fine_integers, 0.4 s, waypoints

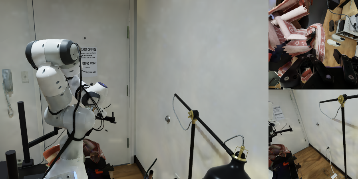R 63 263 172, -40 14 -90, -26 93 26, 51. Camera -24 -1216 850, 26 93 -26, 96 -27 0
6298,26329,17178,4314,-27072,-2951,5062

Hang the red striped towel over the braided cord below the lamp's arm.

4659,26801,13404,4414,-26997,-2981,5030
